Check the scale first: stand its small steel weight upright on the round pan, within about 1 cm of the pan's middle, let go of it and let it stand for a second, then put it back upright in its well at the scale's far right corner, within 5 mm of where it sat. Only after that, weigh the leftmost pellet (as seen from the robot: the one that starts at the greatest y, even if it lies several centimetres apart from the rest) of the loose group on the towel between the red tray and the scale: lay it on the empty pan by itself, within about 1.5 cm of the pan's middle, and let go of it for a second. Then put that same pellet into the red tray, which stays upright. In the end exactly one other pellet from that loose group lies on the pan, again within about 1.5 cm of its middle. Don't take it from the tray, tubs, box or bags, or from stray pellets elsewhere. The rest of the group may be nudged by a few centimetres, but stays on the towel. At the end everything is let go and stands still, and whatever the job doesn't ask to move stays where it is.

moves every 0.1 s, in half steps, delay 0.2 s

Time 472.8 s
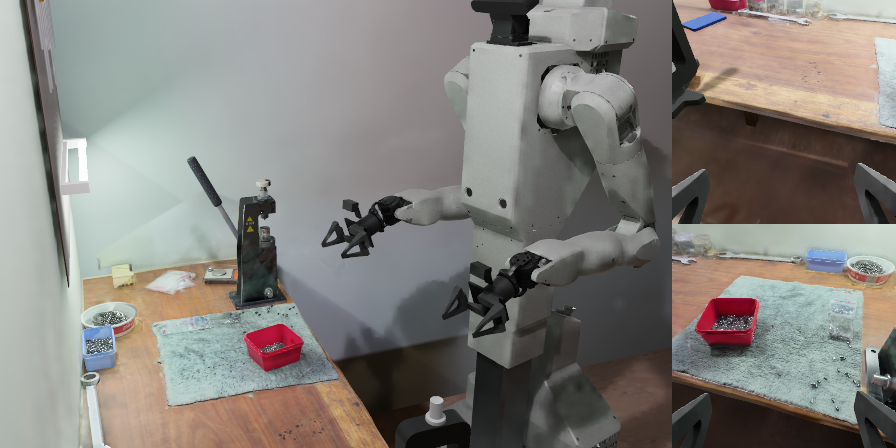C520 R502674672424534444441502581089e635667760 L571679575424538448443498582089e698666670 E500529

B515513508
B515513508
B515513508
B515513507
B515513507
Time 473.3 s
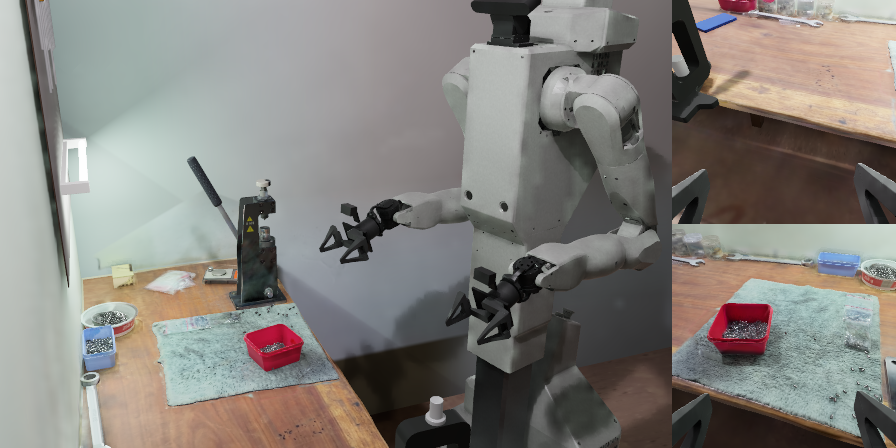C520 R501674663425534443440502580089e632667754 L572679568425538446442498581089e697666665 E500529

B515513508
B515513508
B516513508
B516513508
B516513507
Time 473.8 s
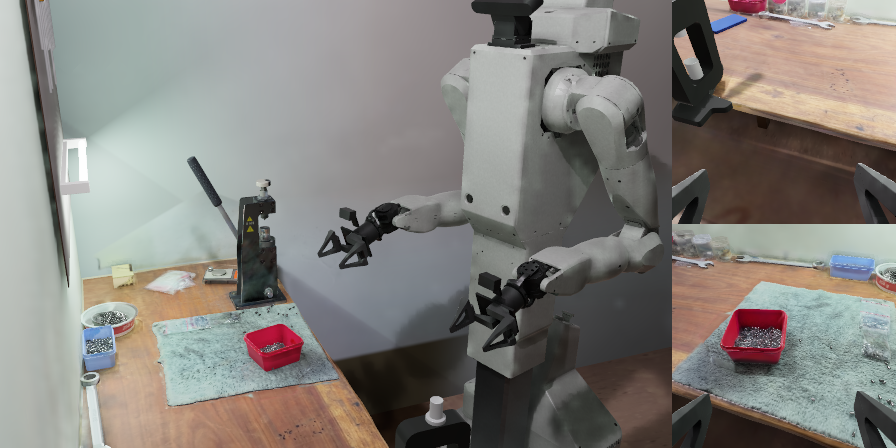C520 R500674654426534441438502579089e629667747 L573679561426538445440498580089e697666660 E500529

B515513507
B515513508
B515513508
B515513508
B515513508
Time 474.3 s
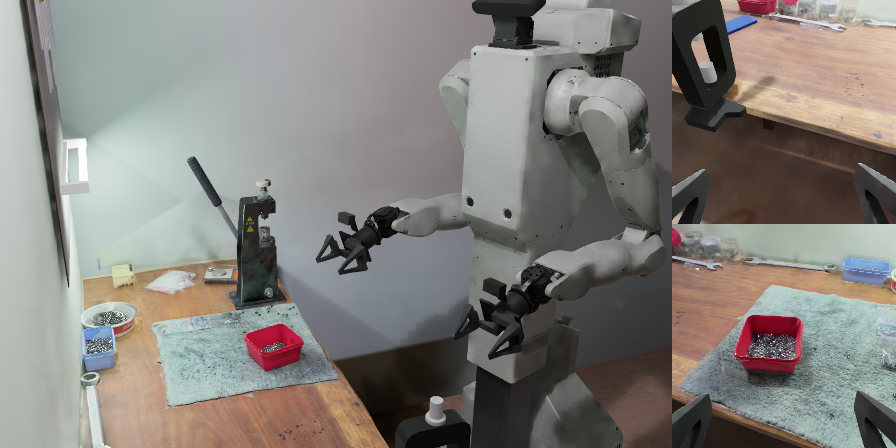C520 R499674645428534440437502577089e627667741 L574679553427538443438498579089e696666655 E500529

B515513507
B515513507
B515513508
B516513508
B516513508
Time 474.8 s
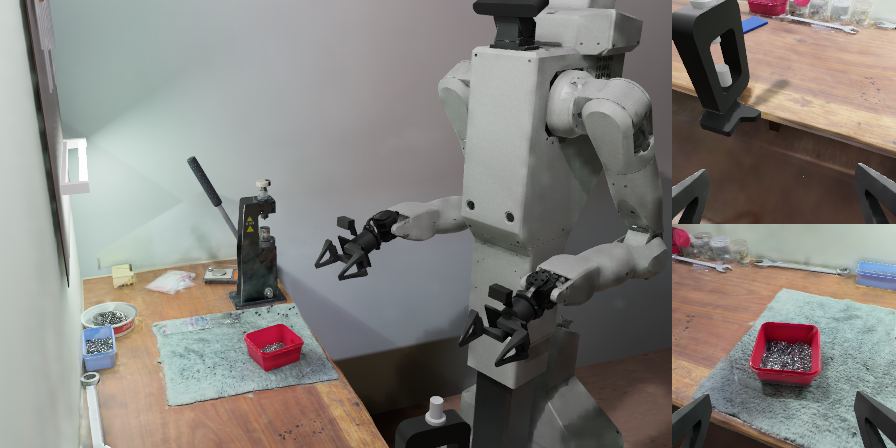C520 R499674637429534438435502576089e625667736 L576679547428538442437498577089e695666651 E500529

B516513508
B515513508
B515513508
B515513508
B515513508
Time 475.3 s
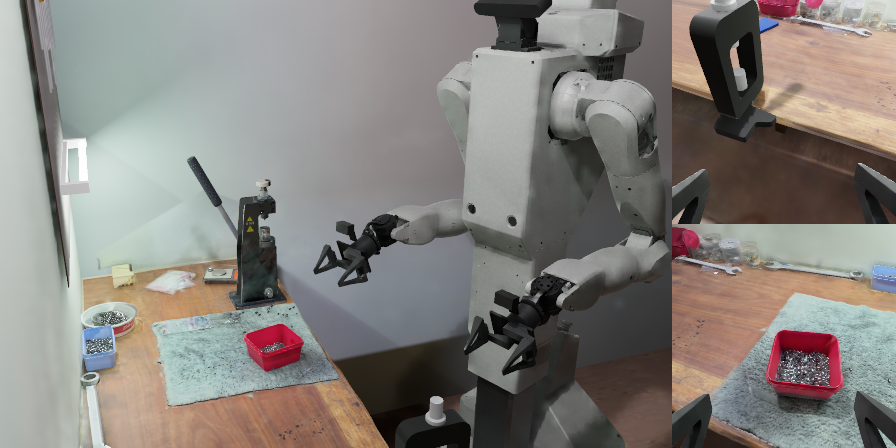C520 R499674627430534437433502575089e622667729 L578679539429538440435498576089e695666646 E500529

B512510505
B508506503
B505503501
hold
hold
